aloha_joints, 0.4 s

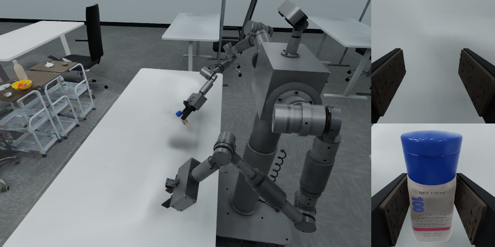R joints 115 -60 -127 -116 33 40 57, 393 -132 101, 55 61 -56, 43 -79 -43, 36. L joints 94 113 -85 -137 6 95 -11, 364 426 155, 56 -4 -83, -3 -100 2, 50. Camera 247 849 833, 10 -78 -62, -99 -13 0
[1.642, 1.972, -1.486, -2.386, 0.106, 1.652, -0.193, 0.64, 2.006, -1.054, -2.212, -2.030, 0.570, 0.701, 1.000, 0.47]

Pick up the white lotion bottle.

[1.642, 1.972, -1.486, -2.386, 0.106, 1.652, -0.193, 0.64, 2.025, -0.988, -2.290, -2.000, 0.550, 0.491, 0.909, 0.00]
